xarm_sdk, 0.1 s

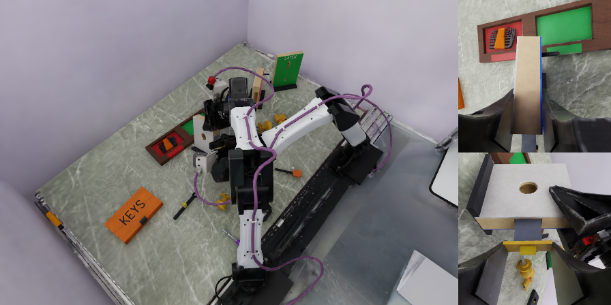R 334 48 134, 91 -17 -39, 31 -35 88, 54. L 418 25 147, 77 10 -63, -15 -94 -32, 30. Camera -47 446 939, 36 -41 -84, -75 -67 0
right.set_servo_cartesian([334.3, 48.1, 133.5, 113.7, -15.2, 72.6])
right.set_gripper_position(508)
left.set_servo_cartesian([417.7, 25.1, 147.3, -153.0, -44.9, -28.8])
left.set_gripper_position(282)

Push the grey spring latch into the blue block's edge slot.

right.set_servo_cartesian([341.7, 49.7, 130.9, 113.6, -15.4, 72.9])
right.set_gripper_position(456)
left.set_servo_cartesian([417.7, 25.3, 147.3, -153.0, -44.9, -28.8])
left.set_gripper_position(0)
